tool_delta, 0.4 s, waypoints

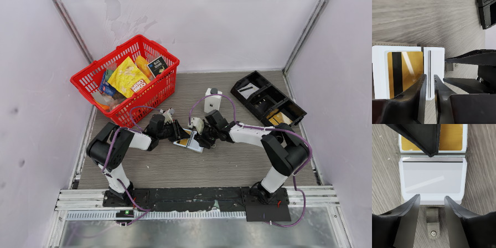R 50 924 436, -60 77 21, 33 -1 94, 39. L -26 912 464, 76 48 44, 60 -78 -18, 11. Camera 952, -3 86 50, 100 3 0

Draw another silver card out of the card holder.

R498502503501500500501 L502500499499500500501
